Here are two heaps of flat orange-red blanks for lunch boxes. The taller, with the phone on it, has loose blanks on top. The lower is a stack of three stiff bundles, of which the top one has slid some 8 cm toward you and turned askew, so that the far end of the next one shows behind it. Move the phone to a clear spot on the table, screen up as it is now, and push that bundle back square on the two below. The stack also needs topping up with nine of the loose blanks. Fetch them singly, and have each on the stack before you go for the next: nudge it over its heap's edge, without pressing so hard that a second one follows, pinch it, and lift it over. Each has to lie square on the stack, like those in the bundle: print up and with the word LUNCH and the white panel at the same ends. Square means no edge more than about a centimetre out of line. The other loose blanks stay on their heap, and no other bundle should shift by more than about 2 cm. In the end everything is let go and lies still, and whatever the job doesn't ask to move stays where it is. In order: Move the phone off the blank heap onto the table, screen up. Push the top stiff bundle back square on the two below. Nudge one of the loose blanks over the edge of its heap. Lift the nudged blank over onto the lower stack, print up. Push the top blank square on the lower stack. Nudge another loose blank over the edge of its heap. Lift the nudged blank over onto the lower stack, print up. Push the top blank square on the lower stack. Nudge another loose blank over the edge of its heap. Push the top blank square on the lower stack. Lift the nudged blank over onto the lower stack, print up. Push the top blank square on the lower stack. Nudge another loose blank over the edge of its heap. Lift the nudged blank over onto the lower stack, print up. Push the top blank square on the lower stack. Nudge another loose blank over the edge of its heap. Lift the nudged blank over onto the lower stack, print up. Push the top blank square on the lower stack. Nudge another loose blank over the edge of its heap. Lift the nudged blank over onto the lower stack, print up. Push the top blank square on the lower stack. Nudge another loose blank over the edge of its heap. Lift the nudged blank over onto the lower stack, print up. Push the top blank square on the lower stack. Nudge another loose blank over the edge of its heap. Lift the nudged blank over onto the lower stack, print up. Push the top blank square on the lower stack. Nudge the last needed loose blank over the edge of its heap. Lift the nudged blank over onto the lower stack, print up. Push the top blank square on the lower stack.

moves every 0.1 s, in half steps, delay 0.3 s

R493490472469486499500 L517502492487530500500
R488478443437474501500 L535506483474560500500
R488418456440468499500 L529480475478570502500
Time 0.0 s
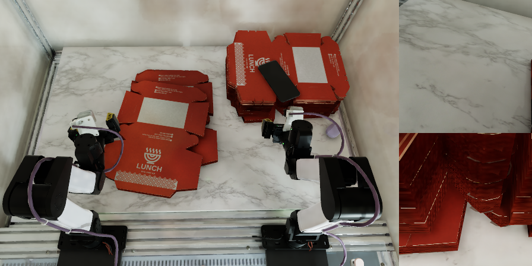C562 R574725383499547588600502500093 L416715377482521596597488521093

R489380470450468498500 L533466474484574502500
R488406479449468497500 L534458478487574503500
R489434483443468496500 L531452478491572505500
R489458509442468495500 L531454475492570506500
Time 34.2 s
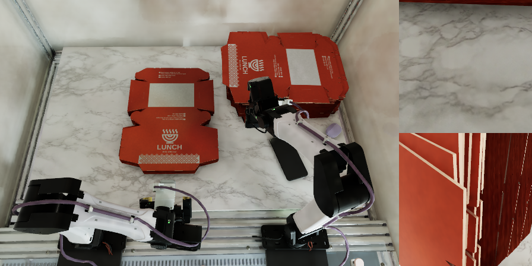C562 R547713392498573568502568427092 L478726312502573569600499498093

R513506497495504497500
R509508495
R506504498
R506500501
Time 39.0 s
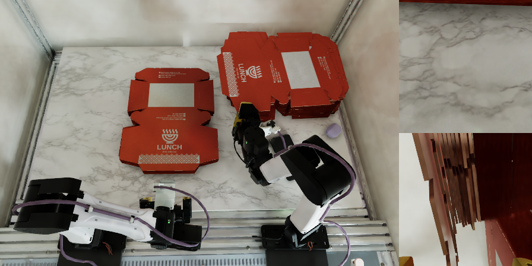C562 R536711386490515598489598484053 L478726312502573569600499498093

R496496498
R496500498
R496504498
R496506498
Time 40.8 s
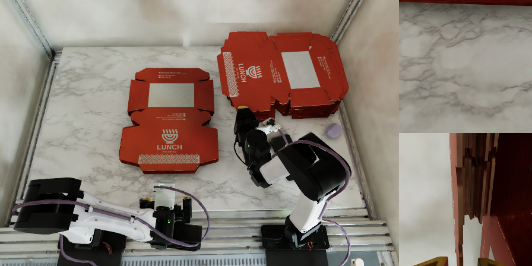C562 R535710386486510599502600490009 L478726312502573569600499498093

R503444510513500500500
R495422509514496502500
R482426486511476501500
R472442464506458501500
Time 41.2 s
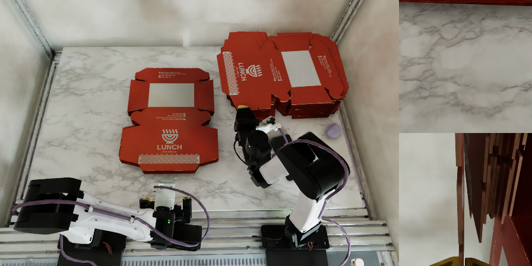C562 R535707386486505599502600495001 L478726312502573569600499498093

R470464450502448499500
R471484441496446495500
R468486436498444497500
R465482430502444499500
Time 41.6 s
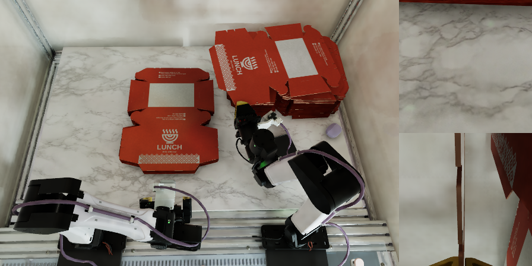C562 R532698383473499596500600501001 L478726312502573569600499498093

R466484428504442499500
R467486429504442499500
R468484431507442499500
R470480432508444501500
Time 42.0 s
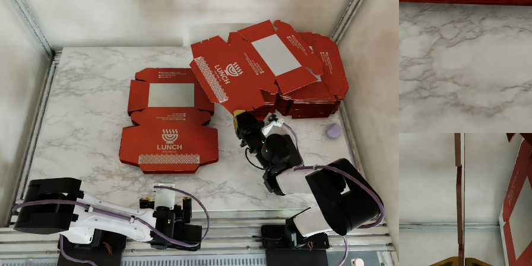C562 R528697373449501586501600500001 L478726312502573569600499498093

R471490434507444499500
R473494437506444501500
R474482447511444501500
R473472455515444503500
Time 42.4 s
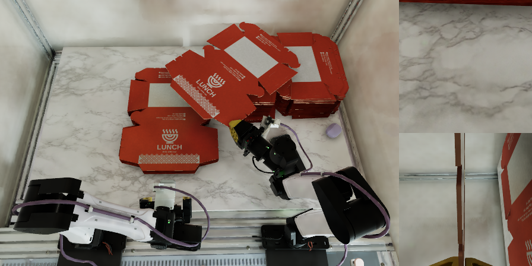C562 R524698363428502569501600499001 L478726312502573569600499498093

R474478457517444502500
R476476460519444505500
R478488456518446504500
R480500452514446502500
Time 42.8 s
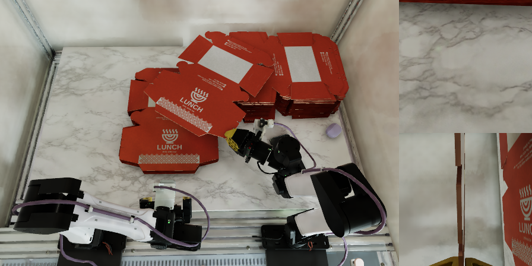C562 R520700355412503547502600497001 L478726312502573569600499498093

R478498446508446501500
R475496446506444498500
R476490453512450499500
R476494460512454499500
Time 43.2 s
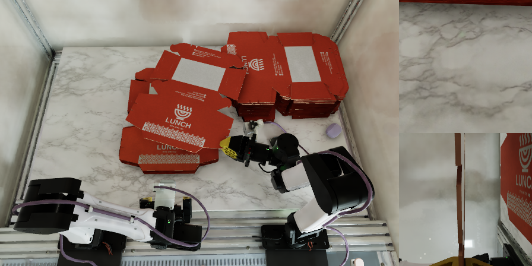C562 R515704347402502522502600497001 L478726312502573569600499498093

R483520472513470497500
R492546486513482497500
R498574497502494493500
R500586503495502494500
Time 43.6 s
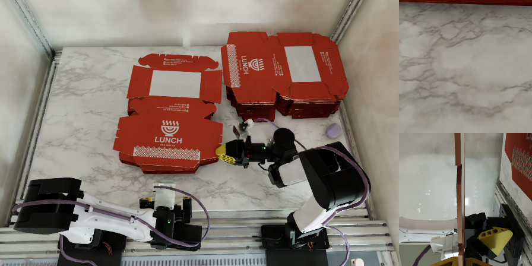C562 R512703340400502499502600503001 L478726312502573569600499498093

R500554503
R501524502
R499494506510502500500
R499494506507502499500
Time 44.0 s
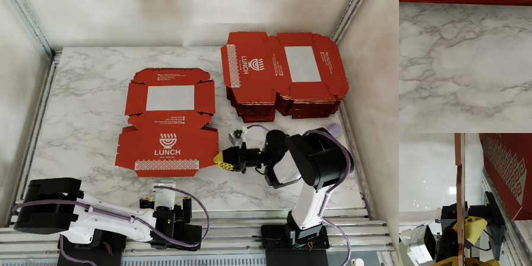C562 R512716339400506494506600498001 L478726312502573569600499498093

R499494506
R499494506
R499494506
R499496506
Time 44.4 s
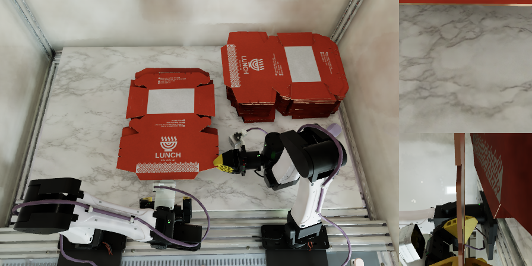C562 R512718338400506494506600500001 L478726312502573569600499498093

R499498506
R498500504
R500498503
hold
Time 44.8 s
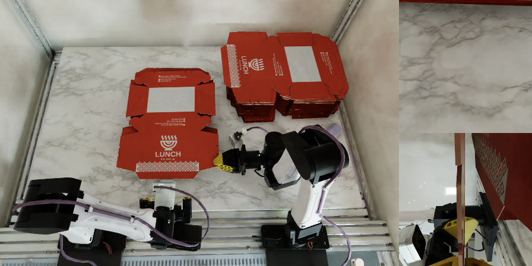C562 R512717339400506495506600501001 L478726312502573569600499498093

R500498503
hold
hold
hold
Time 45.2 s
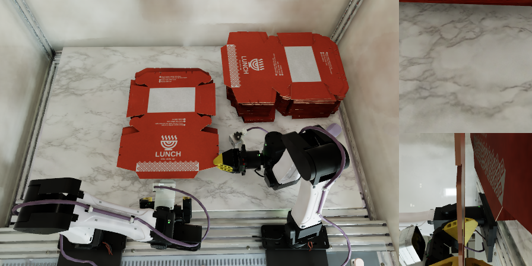C562 R512718339400507495507600500001 L478726312502573569600499498093

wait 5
R500508503503500500500
R498516504506500501500
R498528507507502499514
R498538507506502498509
R499540506502502496517
R499540506498502494510
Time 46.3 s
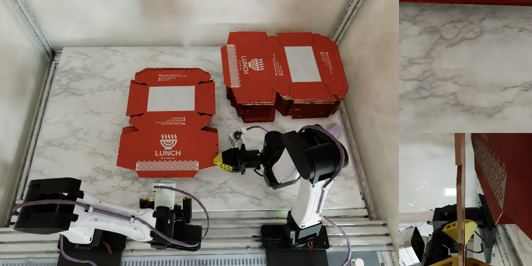C562 R511718339400507495507600502002 L478726312502573569600498498093

R501528504498502494524
R501520502497504492518
R527520499493514491509
R552518498490526490500
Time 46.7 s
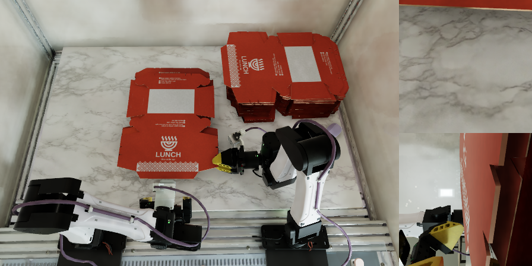C562 R511722341400508496508600505025 L478726312502573569600498498093

R560512486490528490500
R558512483488526491500
R535510483491514495500
R519512488492508496500
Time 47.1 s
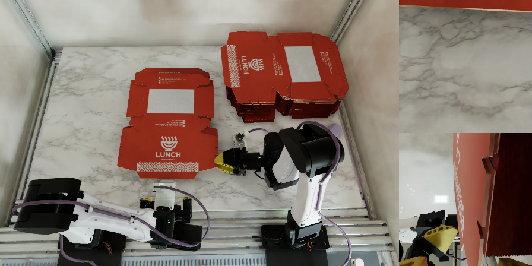C562 R515724341401511502511599504038 L478726312502573569600498498093

R510514490490504497500
R509512488490504497500
R509512488490502497500
R509512488489502499500
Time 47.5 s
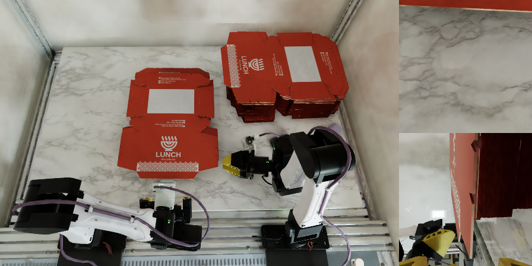C562 R519724340401513509513599504038 L478726312502573569600498498093

R507510492492502499500
R503504495494502499500
R502502496
hold
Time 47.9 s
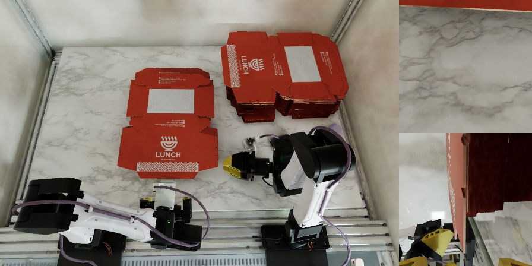C562 R520725339401514510514599501038 L478726312502573569600498498093

hold
hold
hold
R517512522487524487508 L508512527480508498500
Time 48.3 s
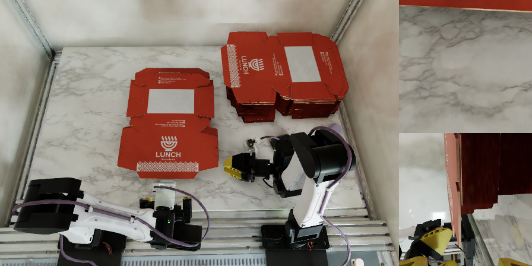C562 R521725339402514510514599500038 L478726312502573569600498498093

R535524541476548473508 L515526552459516497500
R546516552474560467511 L514522573457512493500
R551514554476564466507 L519516569464512493500
R545510554475562469511 L522514551478514495500
R542506553474560470508 L525510544486512496500
R544504552473560473511 L525508541493510495500
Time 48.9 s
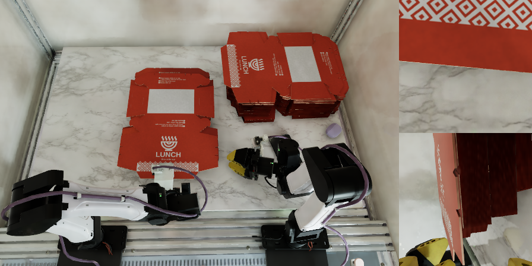C562 R525724345407524529523597493050 L477726323501581559600497502093

R543496555476560473507 L523508543496506495500
R545488561479560476510 L520510532498506497500
R547482562480562478507 L520508522496506498500
R545488567478562479509 L523504513496506495500
